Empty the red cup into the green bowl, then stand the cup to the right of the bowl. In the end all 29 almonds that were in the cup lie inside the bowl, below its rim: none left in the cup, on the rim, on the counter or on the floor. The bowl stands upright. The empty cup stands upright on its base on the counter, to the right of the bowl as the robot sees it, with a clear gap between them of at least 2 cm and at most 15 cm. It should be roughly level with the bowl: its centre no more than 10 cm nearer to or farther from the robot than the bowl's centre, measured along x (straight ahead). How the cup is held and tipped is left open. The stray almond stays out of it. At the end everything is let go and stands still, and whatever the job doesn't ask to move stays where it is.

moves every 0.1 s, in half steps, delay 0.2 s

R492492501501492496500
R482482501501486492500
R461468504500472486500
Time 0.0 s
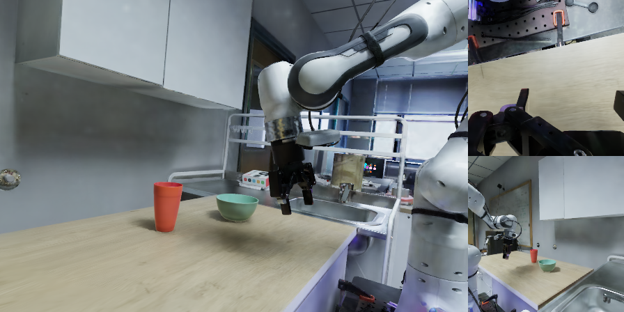C503 R542543410526596494428515432088e631435380

R442454504502460478500
R428448504500454474500
R416450504501452472500
R412456503499450469500
R408460505499450467500
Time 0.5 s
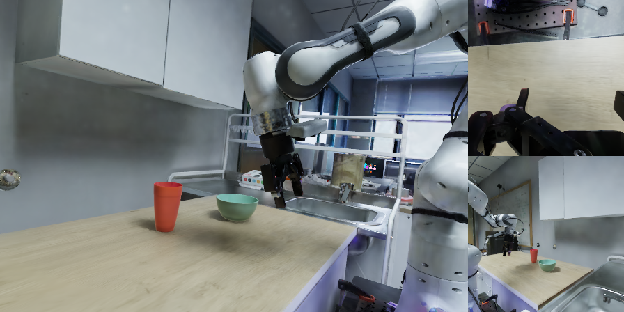C503 R536537410534594501443521421088e623434383

R406464504499450467500
R404466504501450470500
R402468504501450470500
R402470504501450470500
R402472504501452470500
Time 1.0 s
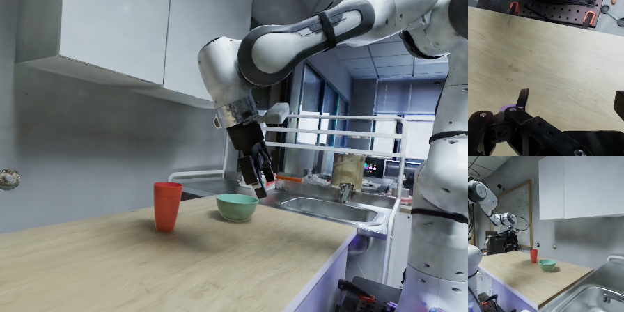C503 R521531410546587515474529408088e603434392

R400474505501452470500
R398476505499452469500
R398478505499452469500
R396480505501454470500
R396482505501454472500
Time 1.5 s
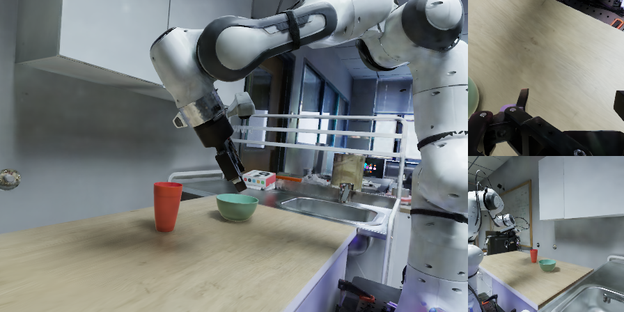C503 R506527410553579532509533406088e583440398

R396486503501454472500
R396486503501454472500
R398488505501454472500
R398490505501454472500
R397494507501454472500
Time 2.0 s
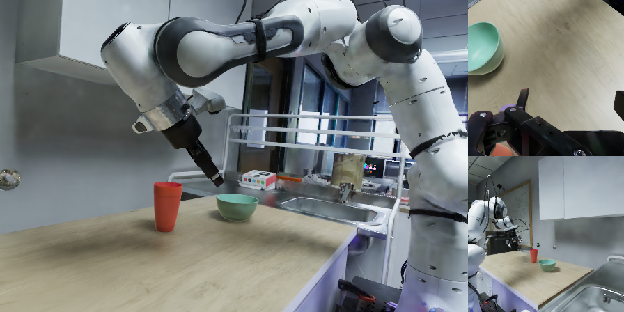C503 R488525411552568552545529416088e564451398

R399496507501456472500
R401500510501456472500
R403502512501456472500
R406506517503456472500
R407506521503456472500
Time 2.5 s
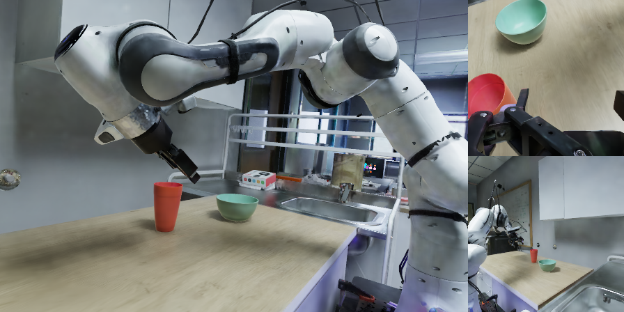C503 R472526412544561566571521433088e553462395

R432504517501470480500
R438508520501472482500
R439508522501472484500
R441508525502472486500
R454504519502480490500
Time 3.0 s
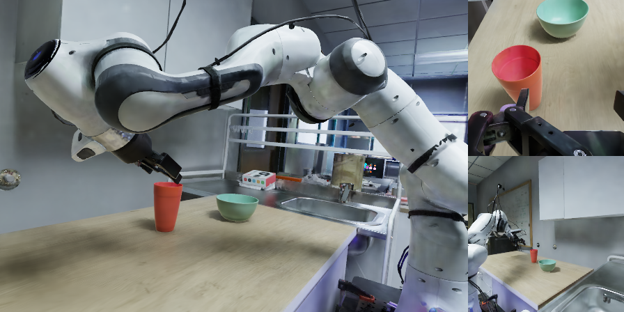C503 R460529415536555576587510451088e547470391

R462504518502482490500
R467504517501482492500
R466504519503482492500
R470504519503484492500
R474504520503484492500
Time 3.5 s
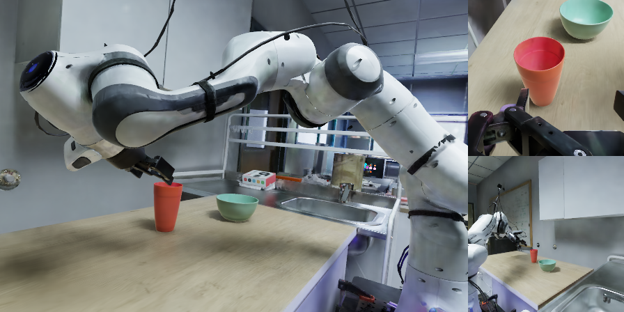C503 R454531418530553579592504462088e545473391

R477506518503484492500
R479506519505484493500
R483504519505486495500
R487500516505490497500
R491496515504492499500
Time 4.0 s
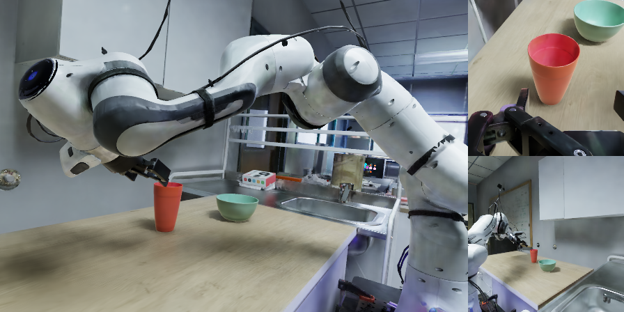C503 R451533420526552581595501469088e545474391

R492494513502494498500
R494494513502494498500
R494492513
R496494511
R499494508
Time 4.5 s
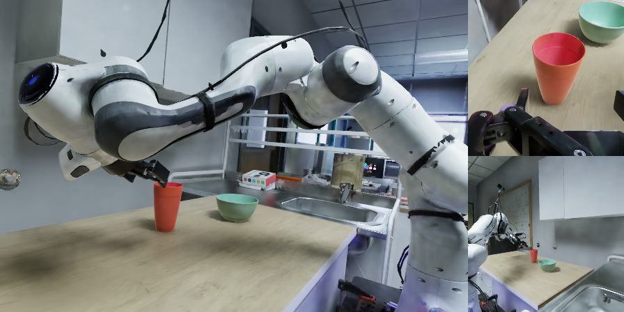C503 R450534420525551582596500472088e545474391

R501494504
R502494500
R502494500
R502496498
hold
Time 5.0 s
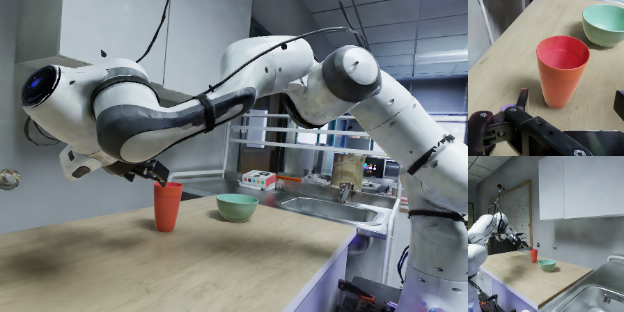C503 R449533422524550583596500473088e545473392

hold
hold
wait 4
R505518517
R510534536
R515550557
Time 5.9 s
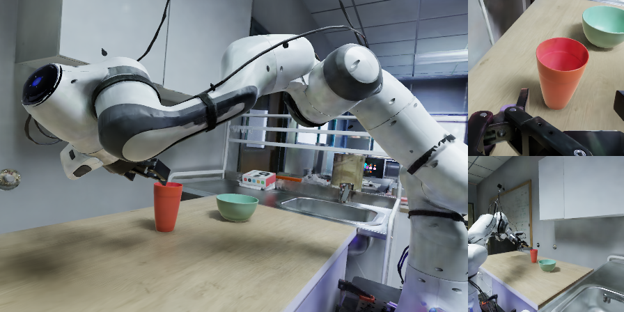C503 R449533422523550583596500474088e545473392

R521558570
R522550563
R525544559
R524536551
R521528544503502505500
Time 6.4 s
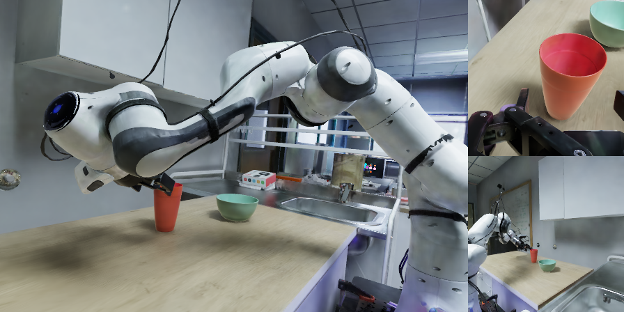C503 R451542433524550583596497474088e546472398

R515518529503502505500
R512512522503502505500
R509510520503500507500
R507510517503500507500
R507508517503500507500
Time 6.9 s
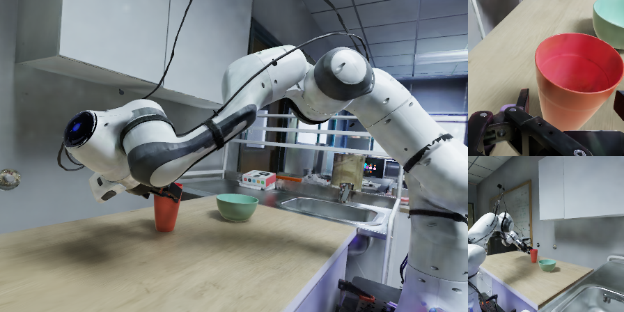C503 R454548442525551583596497473088e547470402

R505506517503500505500
R504502513503500505500
R502502511503500505500
R502504511503500507500
R502504512503500507500
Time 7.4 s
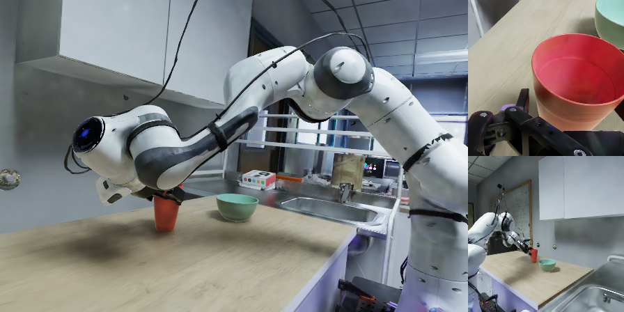C503 R456550445525551582596497473088e548469404

R501502508505500507460
R499498506505500505460
R498496500503500505460
R496496497503500507460
R496496497503502507460
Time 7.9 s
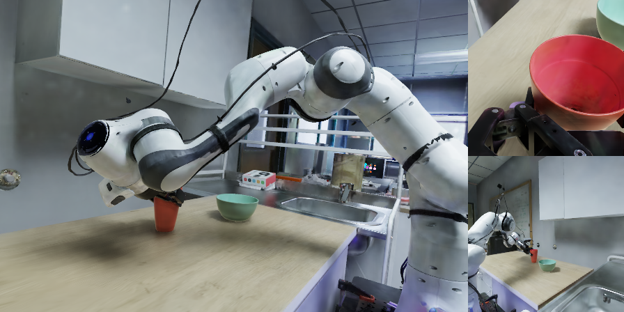C503 R457552447525551583596497473074e548469404

R496496497503502507460
R496496497503500505460
R496496497
R498496498
R499496496
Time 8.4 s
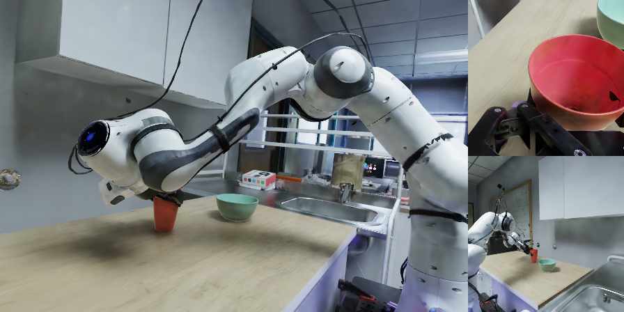C503 R456552447524550583596499473072e548469404

R499496496
R499498496
hold
hold
hold
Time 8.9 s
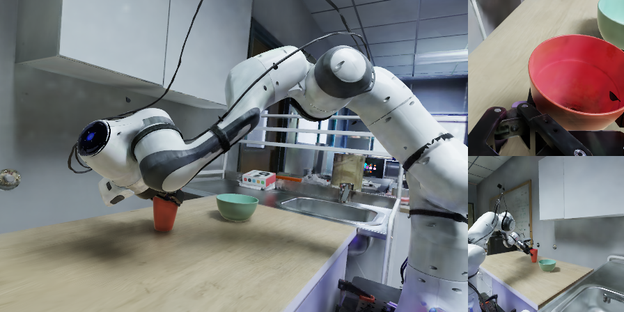C503 R456551447523550583596500473072e549468404

hold
R504480503498502500490
R506460503494504501490
R516442511480510509490
R532432517467516515490
R550438529454520519490
R563448537448520520490
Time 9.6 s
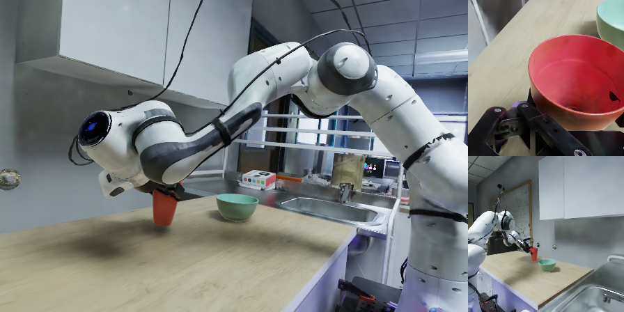C503 R456546447523552582596503471072e551466405

R574464543446518521490
R580480542448518522490
R583492538448516522490
R583500534450516522490
R582504532450516522490
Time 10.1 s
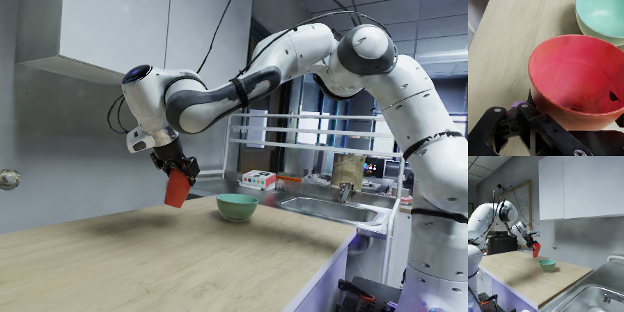C503 R466537455523577560590507456072e565452412

R580504532449516524490
R556500518462510518490
R550500515467508517490
R541502509469508517490
R537504506467508517490
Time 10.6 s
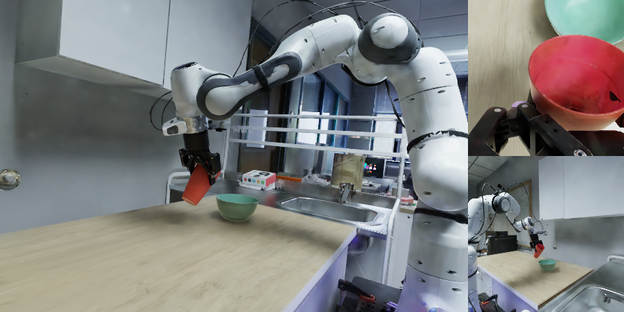C503 R480538464518592534583505444072e580443415

R525500506475504514490
R521496510478502512490
R513496506480502513490
R511496504480502513490
R509496508482502511490
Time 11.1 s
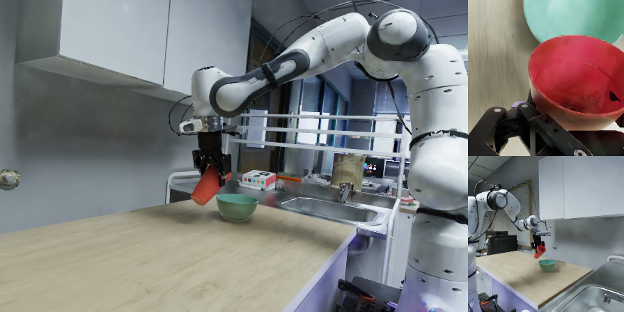C503 R487540467513597520579502438072e586440415

R509494508484502511490
R507494509484500511490
R507494507484500511490
R505492507486500512490
R499490504490498510490
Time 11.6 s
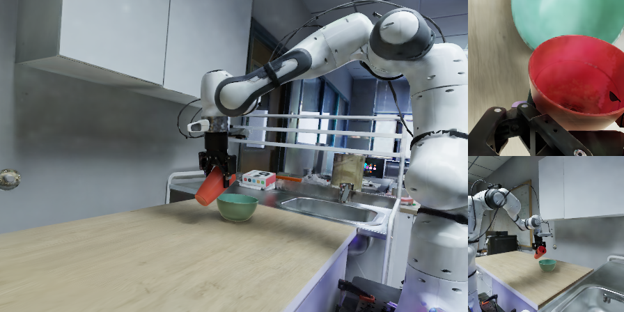C503 R490541468510599512576500436072e589439415

R494490501492498509490
R490488498493496507490
R490488498493496507490
R488488498495496507490
R491488503495498505490
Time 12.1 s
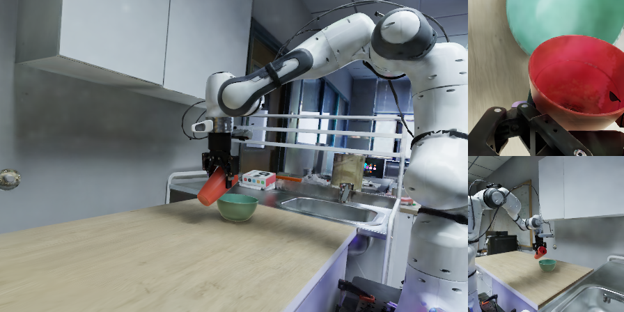C503 R492541469508599509576499435072e590439415

R493492503
R496496501
R496498501
R496500501
R496500501
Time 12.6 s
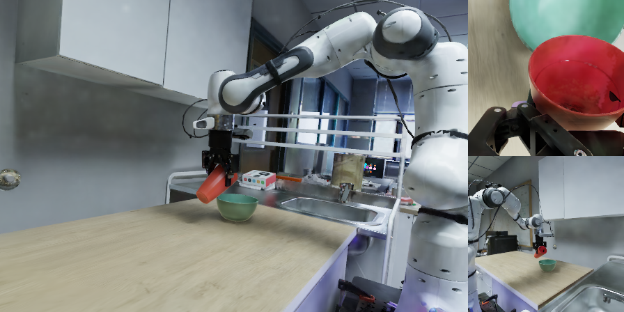C503 R491540469506600506577500436072e591439414

R496500501
R496500501
hold
hold
hold
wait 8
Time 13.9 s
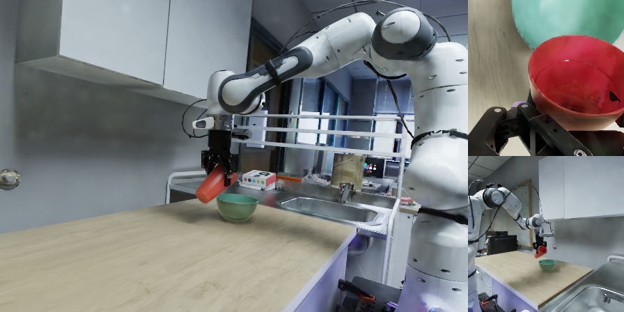C503 R490540469505600506576500436072e590439415

hold
R502500498493500505490
R502502498486500512490
R504502499474498522490
R507504505469498529490
R513506508466500535490
R519508507468500535490
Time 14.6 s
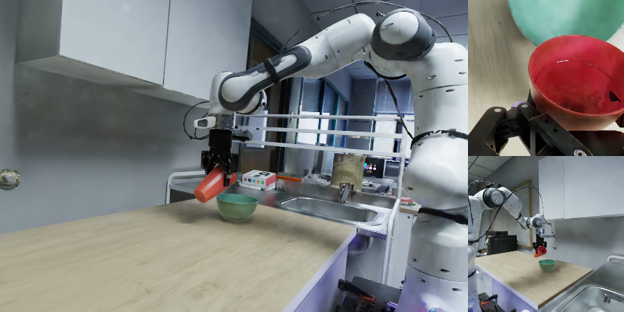C503 R489540467500600496577497436072e591439416

R521510506468502535490
R524508504470502533490
R523506506472502532490
R523504508475502528490
R521504506476500524490
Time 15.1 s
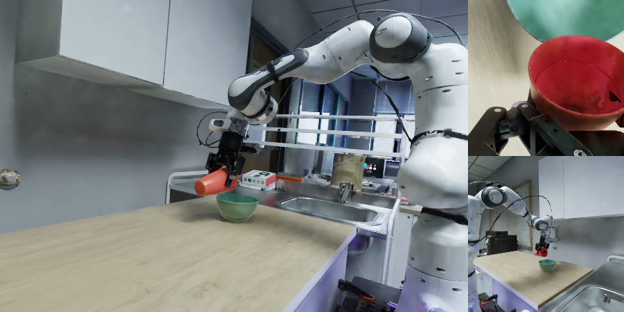C503 R490541469478593471577498436072e594439419

R520504503476500522490
R518506503476500522490
R517506505476500520490
R517506505476500520490
R517504507476500520490
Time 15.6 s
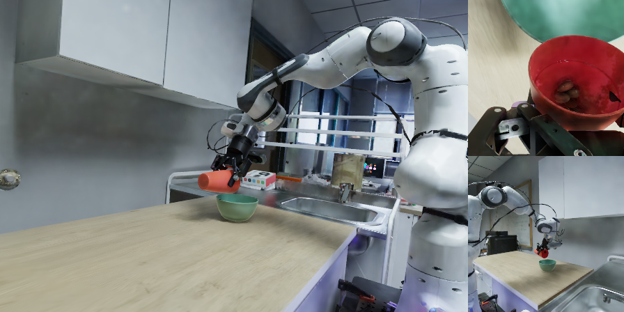C503 R491540470464582456577499436072e596440422

R515502509476500520490
R514500511476500520490
R512498514476500522490
R511498516474500522490
R513498516472502524490
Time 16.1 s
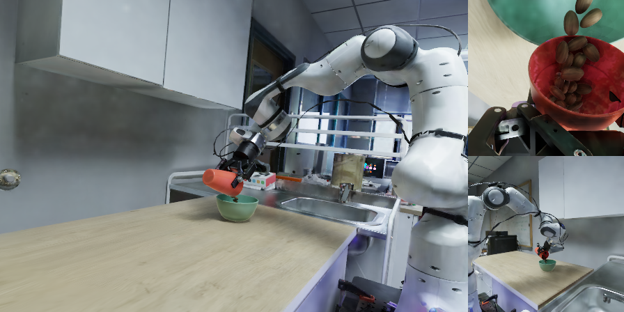C503 R494540471454569444577500436072e597442428

R513498518472502524490
R511500516479502519490
R508502512486500512490
R503502505493500505490
hold
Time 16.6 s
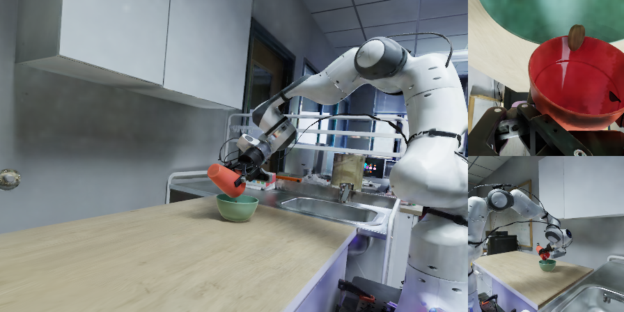C503 R496539474445551434577500436072e598445435

hold
R502502498
R503504496
R503504496
R503504496
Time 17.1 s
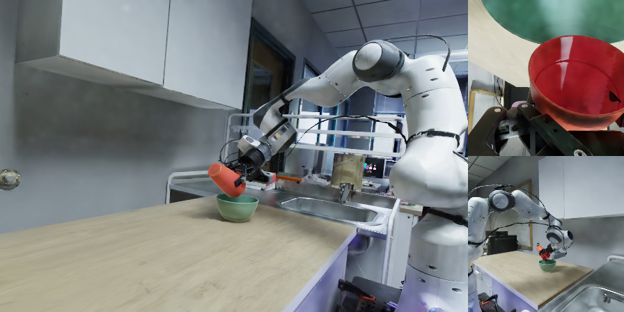C503 R496539474445550433577500436072e598446436

R503504496
R503504496
R503504496
R502502498
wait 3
R507492509509500493490
R513482516516500487490
R525472533531500475490
R538464549541500464490
R546460563547502459490
R549460571550502458490
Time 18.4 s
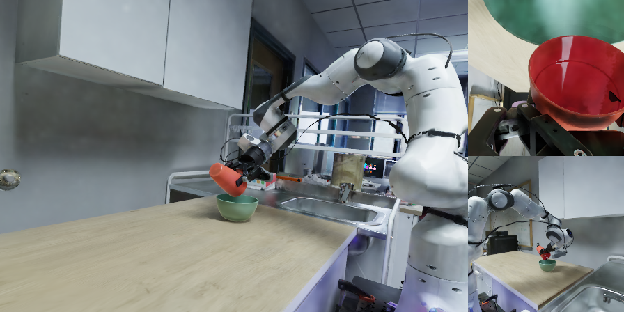C503 R498538476447556436577500436072e598445434

R552466576550502458490
R555474580550502458490
R555482584548504457490
R556486589547504459490
R554488588547504459490
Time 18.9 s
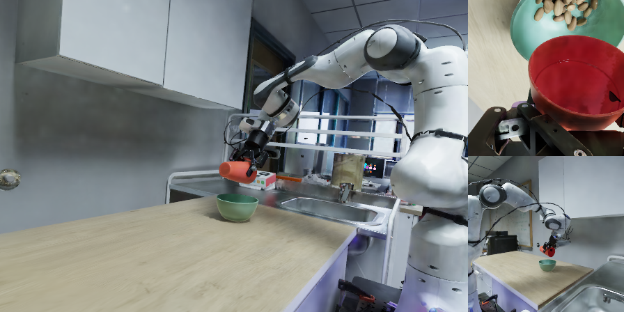C503 R507532487464582455578500437072e600440426

R552490588549504460490
R548492585549504460490
R545492583549504462490
R542494578549504462490
R540496576551504464490
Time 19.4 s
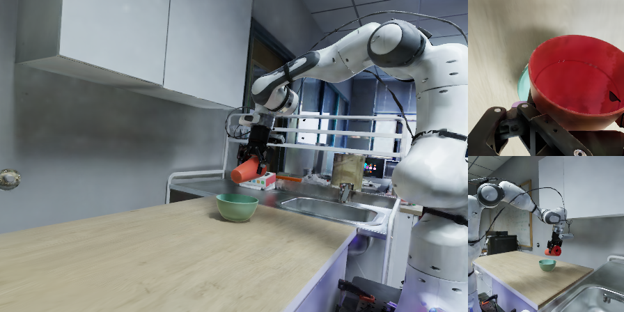C503 R518532501486597480578498437072e599439422

R535498569551504464490
R534504563551504464490
R531510556551502464490
R526514551550502466490
R521516546550502466490
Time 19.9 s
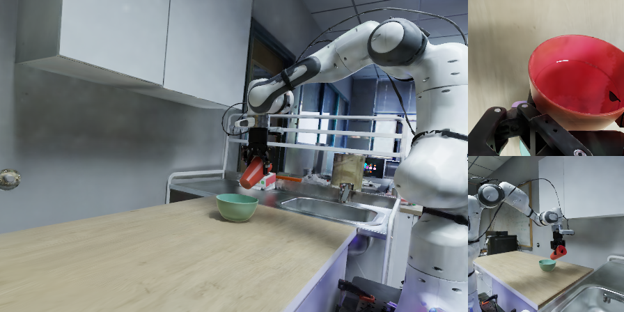C503 R525533513510599508577497437072e598439421

R517520543550502466490
R509524540550500468490
R506528537550500468490
R503530533550500468490
R501530529550500468490
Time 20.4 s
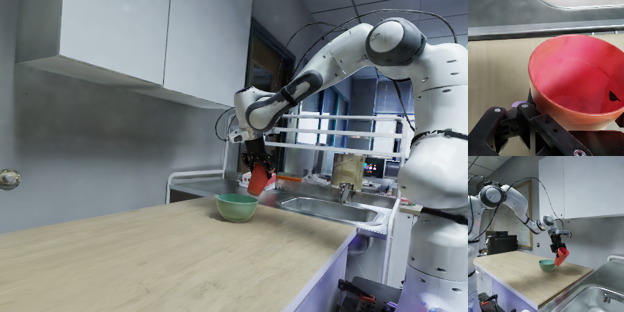C503 R531538519532588534577497436072e594440421

R498528526550500466490
R494528523550500466490
R490526521547498472490
R486524520540498476490
R486518520536498482490
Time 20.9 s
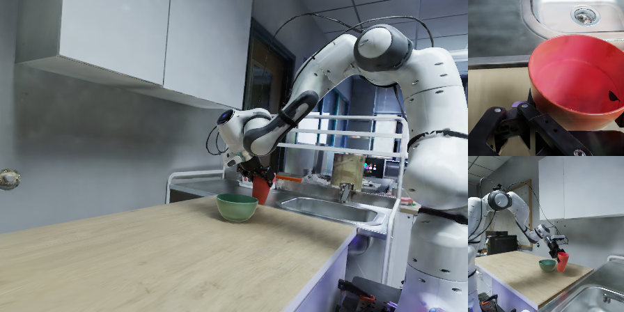C503 R534545521550566555576496435072e588443424

R486506520526498490490
R484502522521498495490
R482500521516498501490
R480500521514498502490
R481504519512498502490
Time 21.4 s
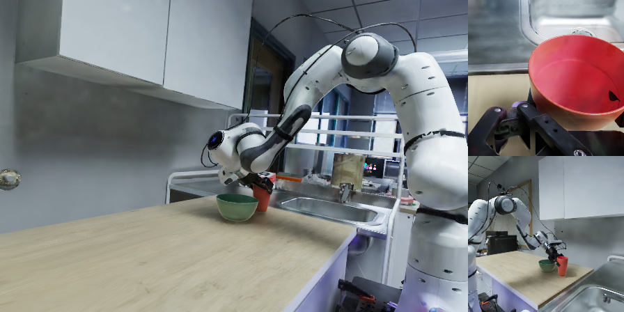C503 R535550521557553563576496435072e581447427

R479504519512496502490
R477500518512496502490
R477500516510496502490
R477500516510496502490
R477500516510496502490
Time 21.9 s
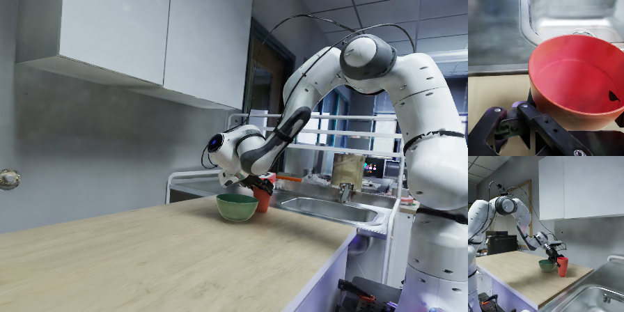C503 R535551522557552563576496435072e581448428

R477500516510496502490
R480500513508498501490
R484500509
R491500507
R497500504
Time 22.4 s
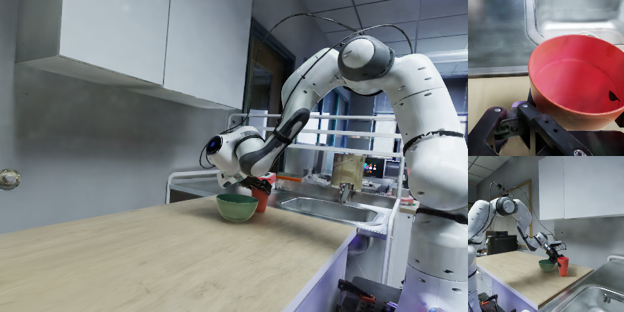C503 R533551523556550566577499436072e580449428

hold
hold
hold
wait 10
R502500498500500500516
R502500498500500500516
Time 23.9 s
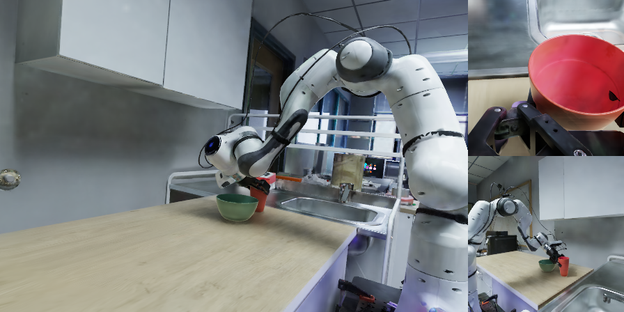C503 R532551524556550566577500436072e579449429

R500500498500500500516
R500500498500500502510
R492488487
R482478477
R467456458
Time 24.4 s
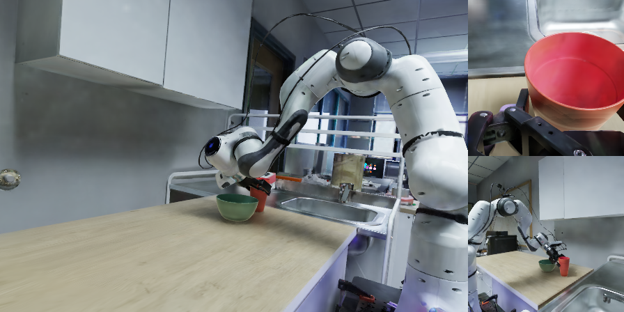C503 R532552524556550566576499436088e579449429

R453434441
R447414432
R447400432
R455392440
R464390449494500499500
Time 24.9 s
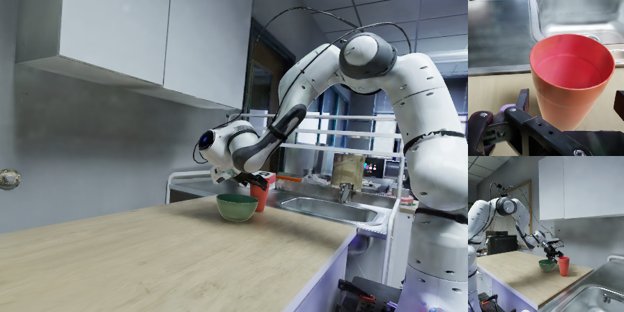C503 R526545517556549567577501436088e579448426

R477420466492500499500
R487450480492500499500
R496478489492500499500
R499490492492500499500
R499494492492500499500
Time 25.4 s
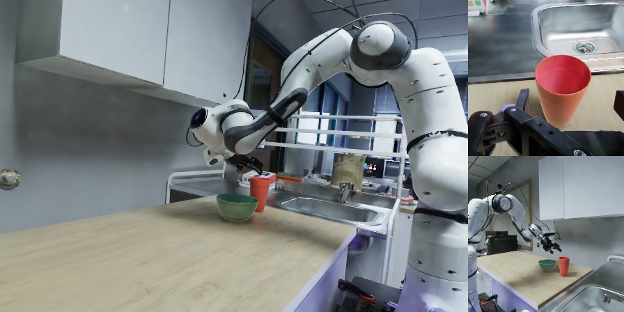C503 R520530511555548568577503436088e581444420

R499494492492500499500
R497492493494500499500
R496490497
R498492498
R498494498
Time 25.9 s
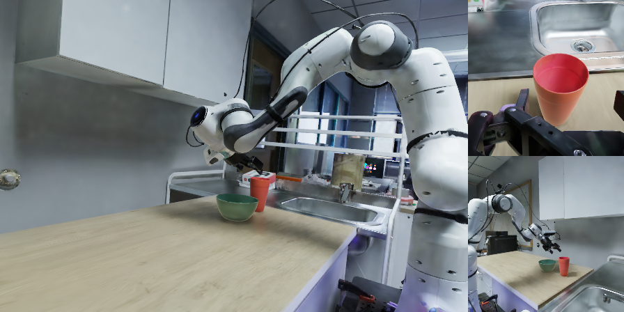C503 R521530510556550567577501436088e581444420

hold
hold
hold
hold
hold
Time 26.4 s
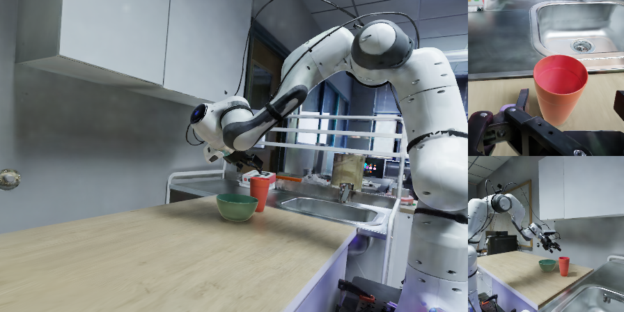C503 R520529510556550566577500436088e581444419

hold
hold
hold
hold
hold
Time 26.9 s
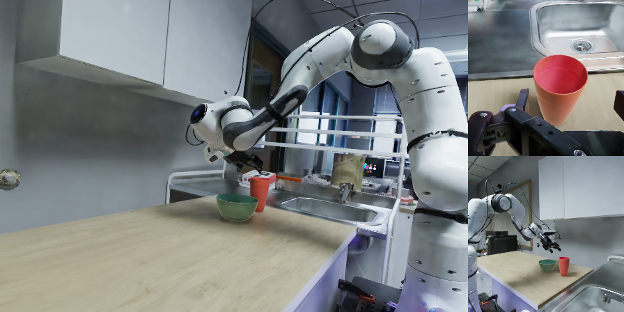C503 R520529510556550566577500436088e581444419

hold
hold
hold
hold
hold
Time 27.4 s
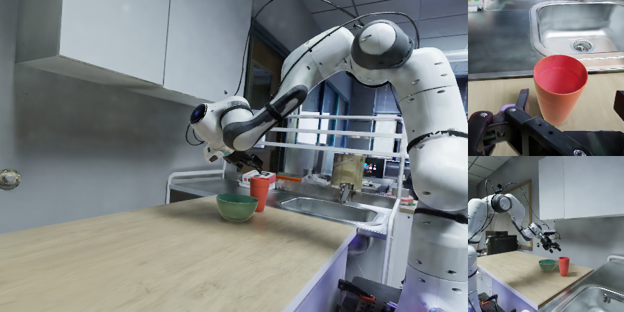C503 R520529510556550566577500436088e581444419

done
